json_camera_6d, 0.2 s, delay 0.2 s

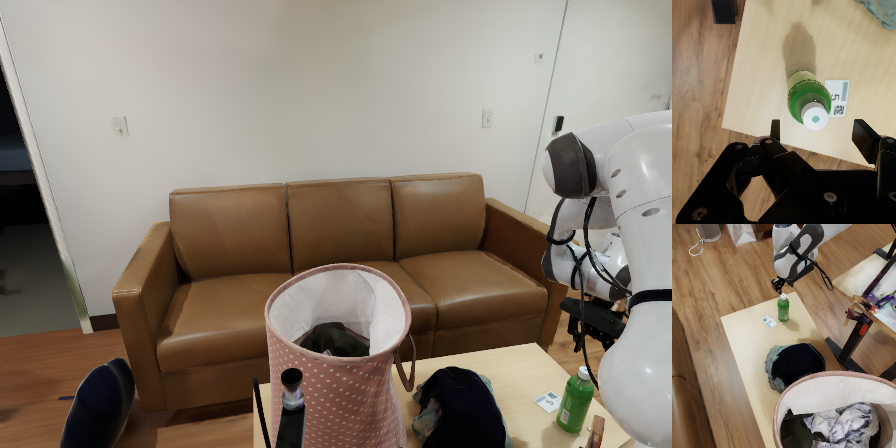R 671 351 980, 0 94 35, -47 -31 83, 68. Camera 953, 0 -93 -37
{"arm": {"position": [0.671, 0.351, 0.980], "rotation": [-0.883, 0.166, -0.440, -0.470, -0.310, 0.826], "gripper": 0.068}}

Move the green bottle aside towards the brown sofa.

{"arm": {"position": [0.672, 0.350, 0.989], "rotation": [-0.890, 0.168, -0.425, -0.457, -0.333, 0.825], "gripper": 0.068}}
